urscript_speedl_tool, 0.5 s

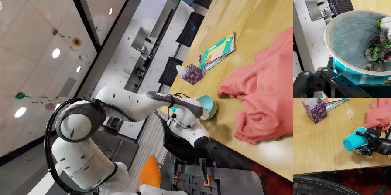R -243 405 663, -6 7 100, -33 94 -9, 80. Camera 568, -40 22 89, 48 88 0

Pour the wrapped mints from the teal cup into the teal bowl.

speedl(in_tool([0.004, -0.001, -0.002, 0.00, 0.00, 0.07]), a=5)
rq_move(20)
